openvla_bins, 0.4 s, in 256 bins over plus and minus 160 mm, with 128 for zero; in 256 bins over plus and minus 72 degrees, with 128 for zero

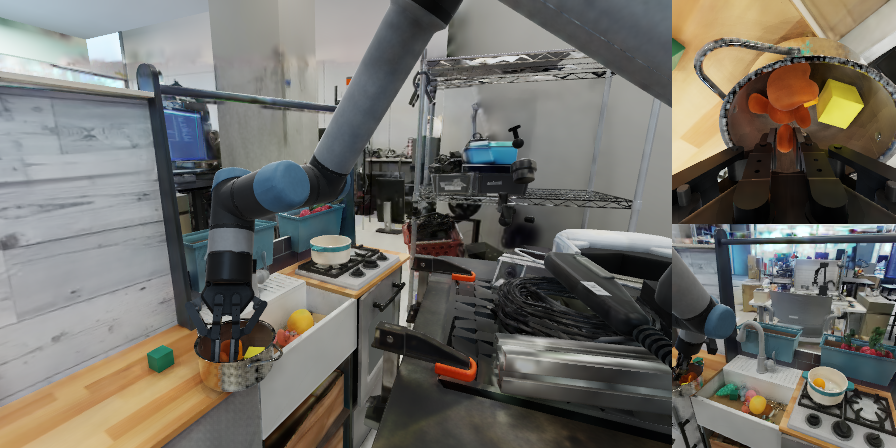R -178 203 526, 2 97 -24, 97 5 25, 14. Camera 373, 0 -97 -23

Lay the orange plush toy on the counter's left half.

128 107 126 128 128 129 0
